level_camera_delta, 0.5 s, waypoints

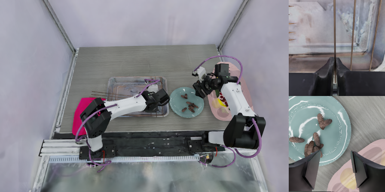R 314 811 469, -38 81 45, 66 -9 74, 60. L 27 872 379, 3 88 48, 100 -2 -2, 2. Camera 941, -1 88 47, 100 1 0

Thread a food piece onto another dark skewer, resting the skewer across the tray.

R497510470485500502501 L491512499500499504498
